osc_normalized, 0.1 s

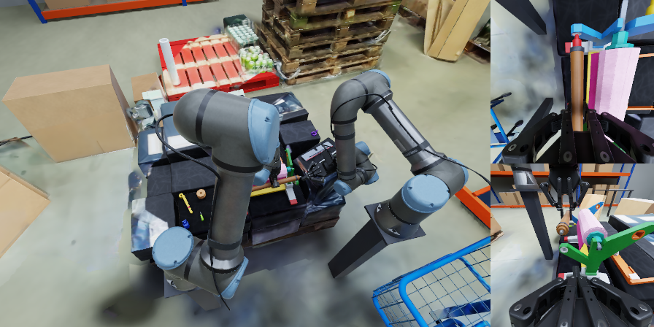R 336 -181 134, 0 87 -50, 100 1 0, 0. L 308 -6 190, 1 -12 -99, 100 0 1, 25. Camera -264 245 1146, 59 -12 -79, -22 -98 -1

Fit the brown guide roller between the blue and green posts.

[0.000, 0.000, 0.000, 0.000, 0.000, 0.000, 1.00, 0.000, 0.000, -0.005, 0.000, 0.000, 0.000, 1.00]
